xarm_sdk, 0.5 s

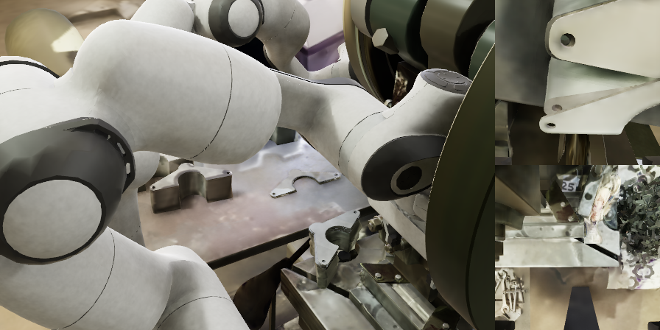R 334 -226 310, 1 1 -100, -2 -100 -1, 78. L 727 254 99, 20 -58 -79, 96 29 3, 77. Camera -148 -672 906, 36 73 -58, 90 -45 -1
right.set_servo_cartesian([334.0, -226.4, 309.9, -179.5, -0.6, -0.9])
right.set_gripper_position(848)
left.set_servo_cartesian([727.3, 254.3, 99.1, 178.0, 37.6, 105.5])
left.set_gripper_position(843)

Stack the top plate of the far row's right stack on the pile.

left.set_servo_cartesian([735.4, 246.9, 80.9, 179.1, 38.2, 107.9])
left.set_gripper_position(847)
